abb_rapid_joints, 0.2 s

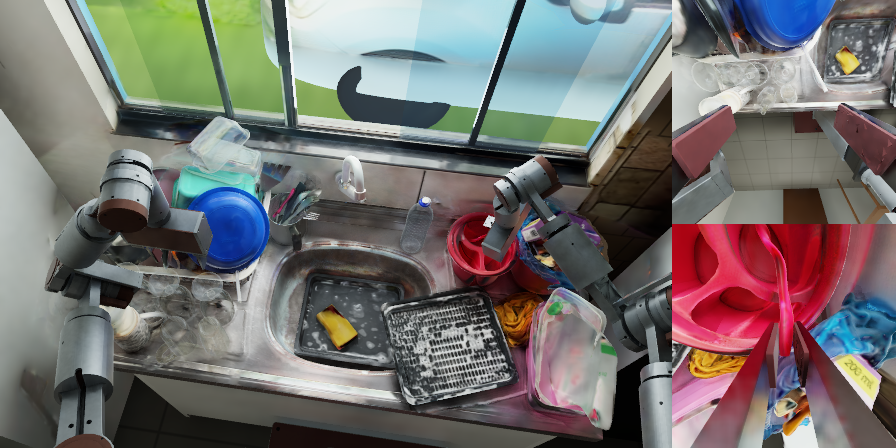R joints -11 81 23 -51 47 98 -29, 674 -288 149, 22 -28 -94, 86 -40 32, 11. L joints -156 -65 122 -116 -87 140 -76, 418 408 360, 0 0 -100, -2 -100 0, 84. Camera -7 43 1299, 50 7 -86, 14 -99 0
T_ROB_R: MoveAbsJ [-11.3,81.2,22.5,-50.9,47.3,97.6,-28.6], vmax, fine, tool0;
T_ROB_R: g_MoveTo 11.3;
T_ROB_L: MoveAbsJ [-155.6,-64.7,122.3,-115.6,-86.7,140.1,-76.1], vmax, fine, tool0;
T_ROB_L: g_MoveTo 84.0;

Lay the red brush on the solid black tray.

T_ROB_R: MoveAbsJ [-7.9,80.1,23.6,-53.5,49.2,102.0,-28.2], vmax, fine, tool0;
T_ROB_R: g_MoveTo 6.5;
